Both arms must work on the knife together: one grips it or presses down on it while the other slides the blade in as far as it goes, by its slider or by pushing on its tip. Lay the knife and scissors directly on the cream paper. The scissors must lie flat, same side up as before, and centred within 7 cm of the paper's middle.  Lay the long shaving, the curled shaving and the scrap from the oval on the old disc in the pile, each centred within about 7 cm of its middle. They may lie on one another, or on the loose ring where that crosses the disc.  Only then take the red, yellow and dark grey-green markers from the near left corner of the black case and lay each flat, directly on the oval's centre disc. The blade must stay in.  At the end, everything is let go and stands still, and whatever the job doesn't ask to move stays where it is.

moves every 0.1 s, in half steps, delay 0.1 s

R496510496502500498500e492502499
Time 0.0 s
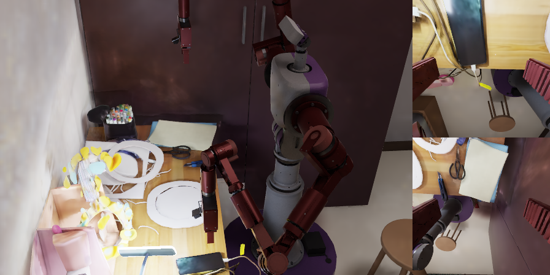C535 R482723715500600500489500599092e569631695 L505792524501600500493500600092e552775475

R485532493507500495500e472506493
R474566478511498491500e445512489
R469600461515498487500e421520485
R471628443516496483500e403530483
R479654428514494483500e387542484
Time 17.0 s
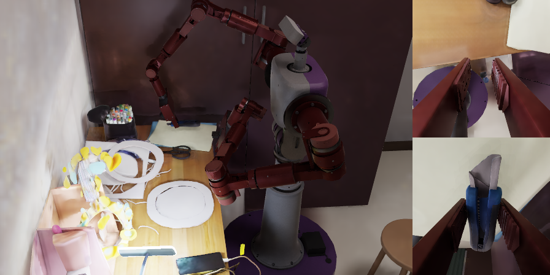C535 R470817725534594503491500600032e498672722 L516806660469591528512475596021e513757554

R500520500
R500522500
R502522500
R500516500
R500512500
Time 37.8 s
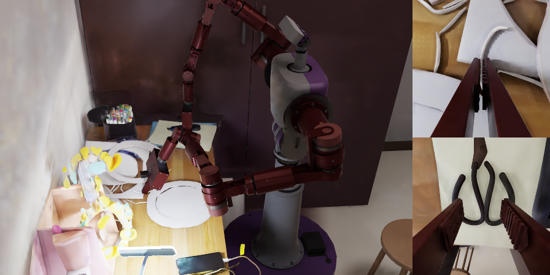C535 R485815702500600499510501600040e513652716 L440823609454588490480500598001e507744532

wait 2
L500490500
L502480500
L502478500
L502476500
L502476500
L504476500
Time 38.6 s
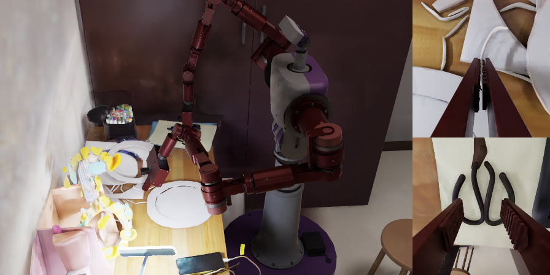C535 R485815702500600499510501600040e513652716 L440819609454588490479500598001e506743532

L504476500
L504476500
L502476500
L502476500
L504476500
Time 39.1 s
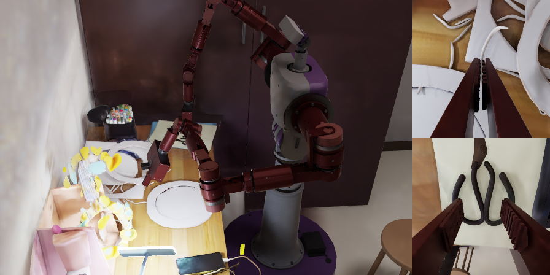C535 R485815702500600499510501600040e513652716 L441812609454588490479500598001e506740531

L504478500
L502486500
L500496500
hold
hold
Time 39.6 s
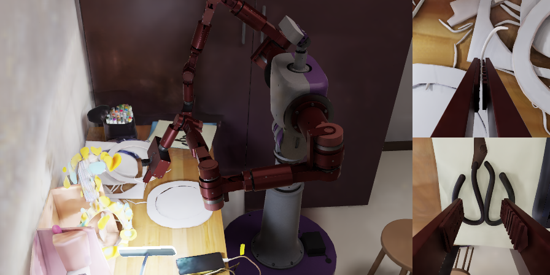C535 R485815702500600499510501600040e513652716 L442809609454588490479500598001e505738531

L493504509502504498499e500502504
L473514536506512499499e501506514
L450524564512522499499e501510530
L432526584516532501499e502514538
L417522591517534508499e504516547
L414514586515534511499e504516549
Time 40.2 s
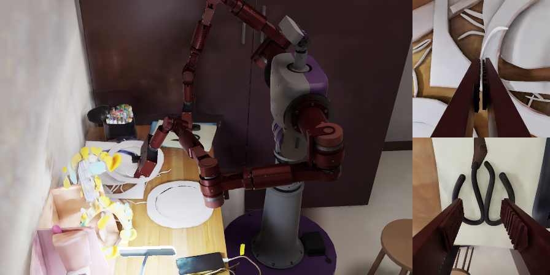C535 R485815702500600499510501600040e513652716 L429813624453588508499490600001e506740536

L419502575515530515499e506514547
L433494556513522515499e505512535
L459496532507512509499e504508524
L487498513e501502510
hold
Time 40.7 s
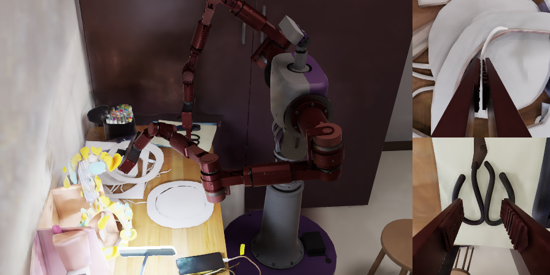C535 R485815702500600499510501600040e513652716 L412813638447581526521482596001e507743545

hold
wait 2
L500508500
L498514500
L498514500
L500514500
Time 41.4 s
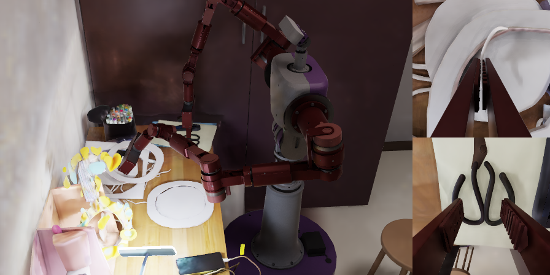C535 R485815702500600499510501600040e513652716 L412815638447581527521482596001e507744546

L500512500
L500510500
L500506500500500500520
L500502500500500500520
L500500500500500500507
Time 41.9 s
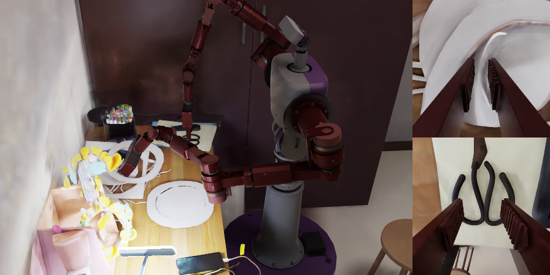C535 R485815702500600499510501600040e513652716 L412818638448581527521482596017e507745546

hold
L502490498
L504480498
L506478501
L504476496
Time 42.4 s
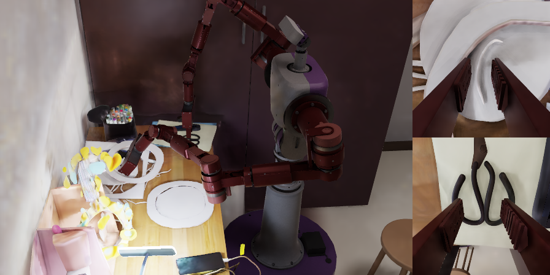C535 R485815702500600499510501600040e513652716 L413816639448581527521482596021e507744546

L504476496e493476489
L502476496e493476489
L500484498
L500496500
hold
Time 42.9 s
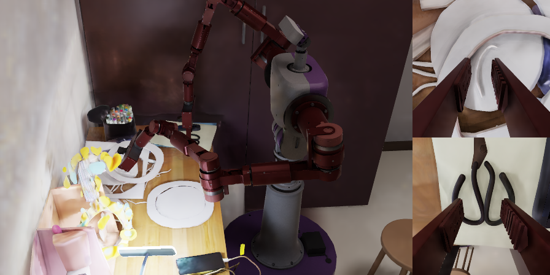C535 R485815702500600499510501600040e513652716 L414811638448581527522482596021e506740543

hold
L509506489498500498500e501502490
L534520461495498491500e501512466
L563532426492494483500e504524434
L586532394488490479500e510534411
L600524371484490478500e520538395
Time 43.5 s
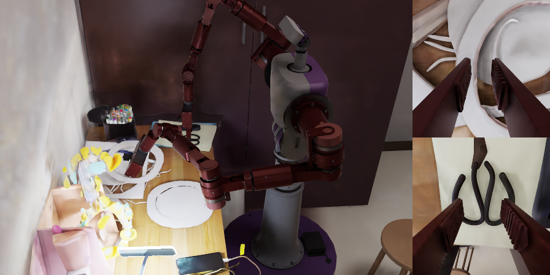C535 R485815702500600499510501600040e513652716 L424815627454586521517485597021e507743533

L601510359484488482500e528538388
L597496358485488487500e534536393
L587488367487490491500e537530403
L566484394488492495500e533522425
L538490433492494497500e522512458
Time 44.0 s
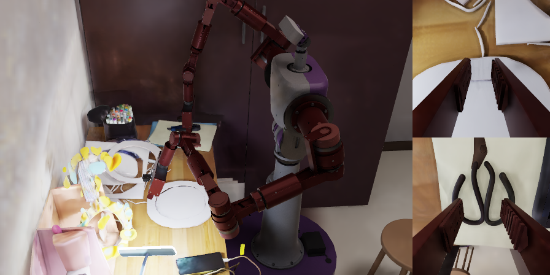C535 R485815702500600499510501600040e513652716 L449815592465593505506497600021e514752508

L515498473e507504485
L502500496
hold
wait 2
R494500499504496502500e501500490
R478502498509488513500e505500468
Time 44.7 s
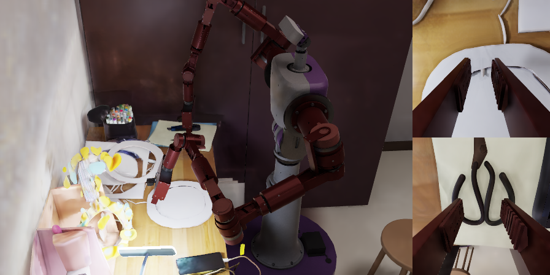C535 R485815702500600500509500600040e514653714 L452814586465594502504500600021e517753503

R457504488514476525500e509502443
R445500467515466534500e515506421
R441496438511458537500e521508406
R450496409504452539500e527514402
R472496389497454532500e531516404
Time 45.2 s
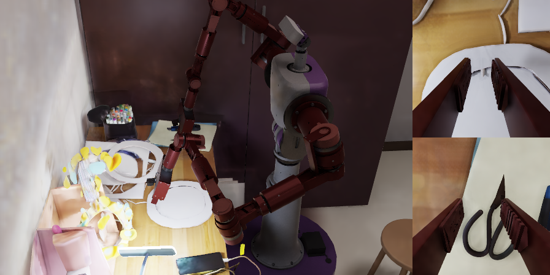C535 R472815693471595505483489598040e517654698 L452814586465594502504500600021e517753503

R493498381492454523500e532516417
R509500400493460515500e526514436
R514502439493476507500e518510461
R506502476498490502500e507504487
hold
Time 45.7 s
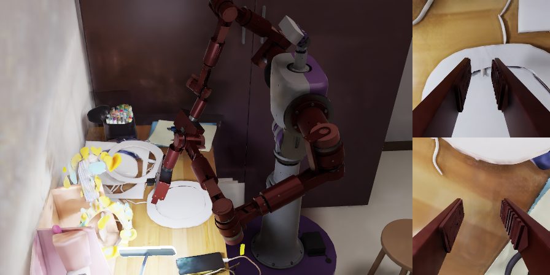C535 R471814669456589488455489588040e524657681 L452814586465594502504500600021e517753503

hold
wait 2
R497500494498498500500e498500502
R486500477496488502500e489504507
R476498458491478505500e479510514
R471498443487470505500e470514521
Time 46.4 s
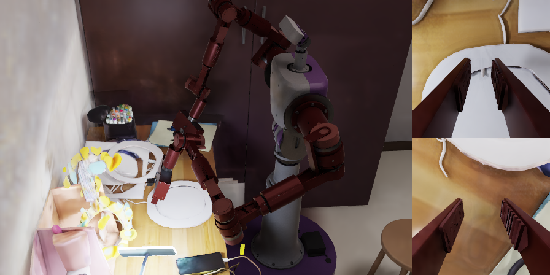C535 R469814666456588483449491585040e522658681 L452814586465594502504500600021e517753503

R472500437486464505500e466518525
R476498437484462504500e463520527
R485500442486464503500e465520527
R492502455488468501500e470518523
R499502470490476499500e476516518
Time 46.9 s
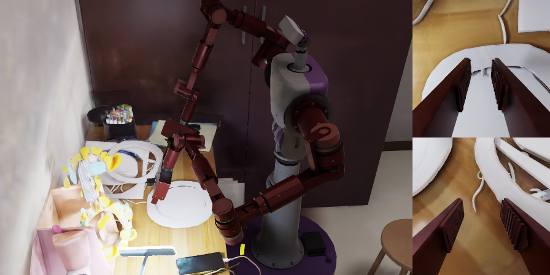C535 R463814650463583458424499565040e514662688 L452814586465594502504500600021e517753503

R499500484496486500500e487508513
R501500494e495502506
hold
hold
hold
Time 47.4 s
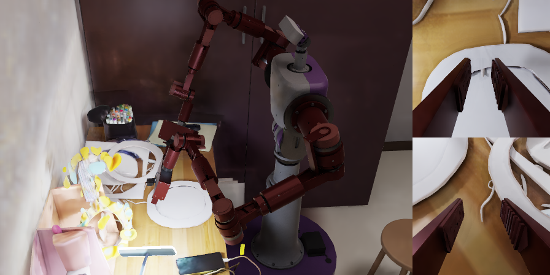C535 R463814646467581452418501557040e511664690 L452814586465594502504500600021e517753503

hold
R498508500498500502488 L500508500500496500500
R496518500498500502488 L500518502500490500500
R498522500500500500491e476518522 L500520504500492500500
R500522500500500500494e473516530 L500520502
R500520500 L500522500
